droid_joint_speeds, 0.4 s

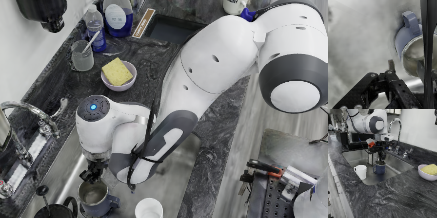R joints 4 30 4 -117 -11 152 37, 611 87 -17, 9 -4 -99, 36 93 0, 40. Camera 287 509 942, 19 -58 -79, -95 -31 0

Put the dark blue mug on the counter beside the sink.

[0.03, 0.23, -0.05, 0.07, -0.03, 0.17, 0.03, 0.55]
